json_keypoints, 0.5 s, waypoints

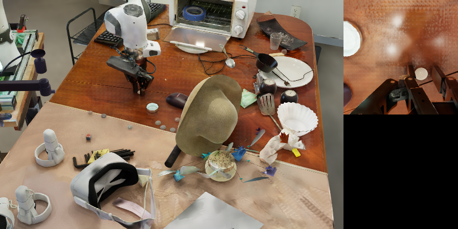R 514 -78 13, 1 -1 -100, -77 63 -1, 31. Camera 560 -1400 1009, 5 76 -65, 100 -6 0
{"arm": {"points": [512.9, -77.1, 132.5, 533.9, -94.1, 12.8, 494.2, -61.7, 12.2]}}

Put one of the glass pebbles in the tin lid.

{"arm": {"points": [513.0, -77.0, 133.8, 526.9, -87.8, 14.0, 502.3, -67.5, 13.5]}}
